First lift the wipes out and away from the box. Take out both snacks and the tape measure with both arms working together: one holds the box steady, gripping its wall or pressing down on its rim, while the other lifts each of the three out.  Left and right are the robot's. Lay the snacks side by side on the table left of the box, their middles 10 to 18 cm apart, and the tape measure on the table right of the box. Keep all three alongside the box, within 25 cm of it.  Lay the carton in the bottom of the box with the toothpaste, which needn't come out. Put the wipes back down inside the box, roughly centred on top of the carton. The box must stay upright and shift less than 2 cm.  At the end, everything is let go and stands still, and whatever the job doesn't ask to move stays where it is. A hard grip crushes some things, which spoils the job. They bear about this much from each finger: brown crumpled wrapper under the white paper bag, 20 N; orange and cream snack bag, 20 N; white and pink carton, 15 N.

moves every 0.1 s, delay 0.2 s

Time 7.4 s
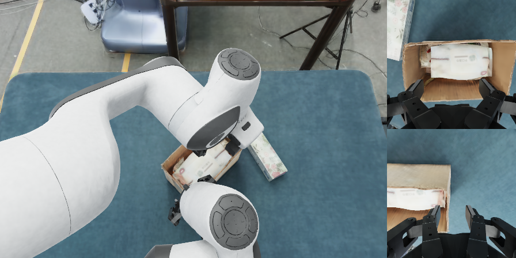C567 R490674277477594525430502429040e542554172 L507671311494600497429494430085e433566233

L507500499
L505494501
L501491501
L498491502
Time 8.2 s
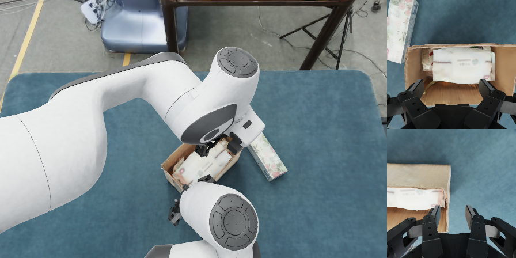C567 R490674277477594525430502428040e542554172 L510672311497600495430494429085e427569239

L498501498
L499501497
L499501497
L499501498
hold
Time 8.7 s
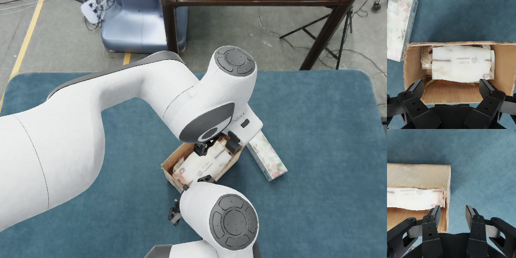C567 R490674277477594525430502428040e542554172 L509672311496600495430494429085e427569239

hold
hold
hold
hold
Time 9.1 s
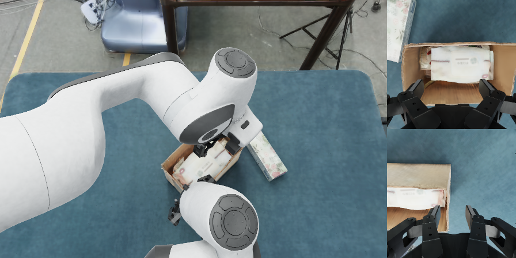C567 R490674277477594526430502428040e542554172 L509672311496600495430494429085e427569239

hold
hold
hold
hold
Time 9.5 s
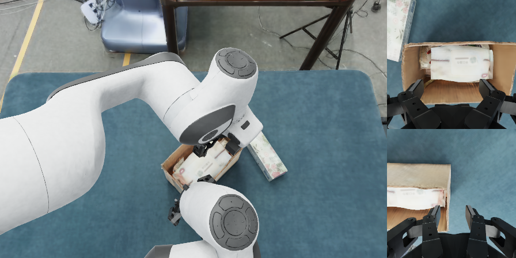C567 R490674277477594525430502429040e541554173 L509672311495600496430494429085e427569238

R501513506 L503514502
R501526513 L504527503
R498535516 L506539504
R495544518 L509547504
R491545517498499500493 L511547503
R489543517497499501493 L512543503498499498500
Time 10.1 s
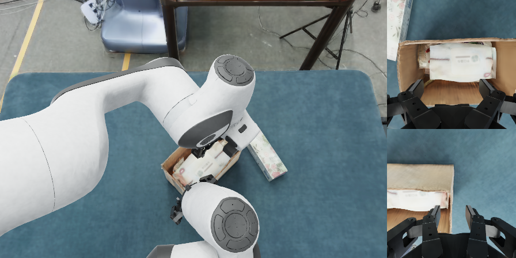C567 R491678278478593528429504430040e541554178 L507678312494600498429494430085e428570240

R488531515497499501470 L511538502498498498500
R489520514498498501477 L510533502498497499500
R490512513499498501477 L508530502498497499500
R491507511499498501493 L508529503498497500500
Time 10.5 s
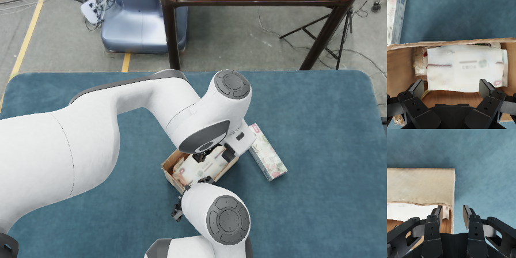C567 R490687280478594526429503430017e539554188 L508689311495600496428494431085e428574245

R493506510 L508527501495494503500
R493507510 L508525500492491506500
R495508508499498501490 L509518501492492506500
R496508506499499500490 L510512503494494504500
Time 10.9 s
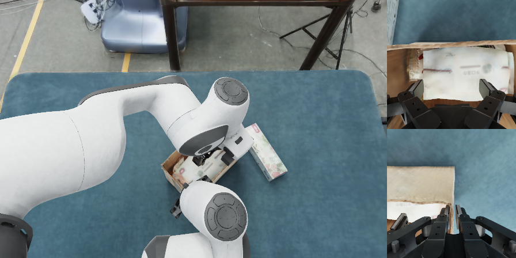C567 R489687281478594527429503430010e538554191 L508696310492600494430490429085e430577248

R498507503499499500490 L510508504496495502500
R499505501499500500495 L507506503497496501500
R500500500500500500495 L500500500500500500500
R500500500500500500495
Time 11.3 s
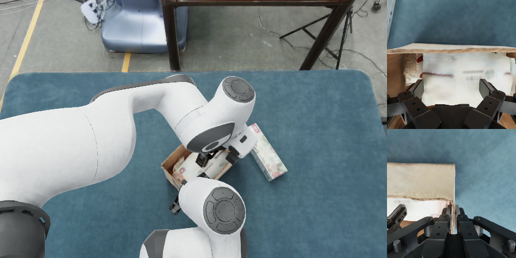C567 R488688282477594526430503429005e538554193 L509697311490599491433486427085e432580251

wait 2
L501504499496497502500
L501507497493494505500
L500508494489492507500
L503509493486491508500
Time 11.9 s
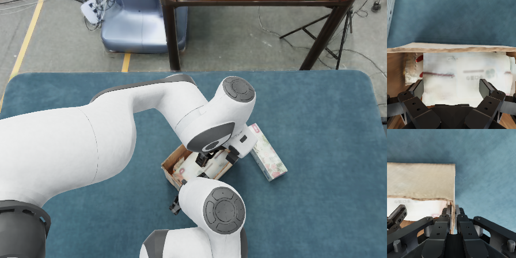C567 R488688282477594526430503429005e538554193 L508697310488599490434484427085e432581251

L503507491485491508500
L503505488484491508500
L501500487484491508500
L500495485484492507500
